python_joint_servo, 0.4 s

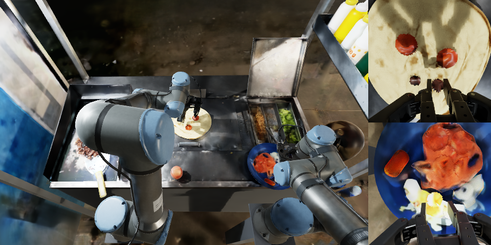R joints -82 -59 -153 -58 90 -78, 229 -412 282, 0 0 -100, 100 -7 0, 36. L joints -101 -110 -111 -49 90 90, 506 76 274, 0 0 -100, -98 21 0, 20. Camera -114 38 1181, 55 3 -83, 2 -100 -2
right.servo_j([-1.433, -1.028, -2.673, -1.018, 1.574, -1.367])
right.gripper.move(0.036)
left.servo_j([-1.770, -1.913, -1.933, -0.863, 1.572, 1.568])
left.gripper.move(0.020)

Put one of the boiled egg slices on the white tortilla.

right.servo_j([-1.464, -1.163, -2.632, -1.009, 1.597, -1.426])
left.servo_j([-1.770, -1.925, -1.940, -0.841, 1.571, 1.567])
left.gripper.move(0.018)
